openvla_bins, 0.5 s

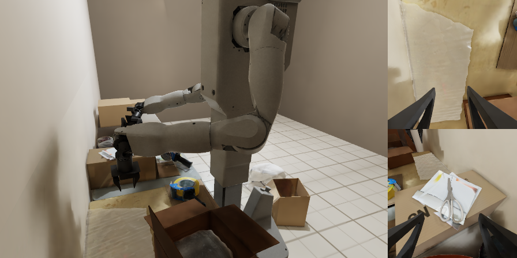R -406 -1 1456, -18 67 -72, -98 -8 17, 87. L -263 227 918, -5 89 45, 93 -13 34, 49. Base. Camera 745, 0 -94 -34

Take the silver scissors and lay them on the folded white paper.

131 130 126 128 127 127 248 128 128 128 128 128 128 141 128 128 128
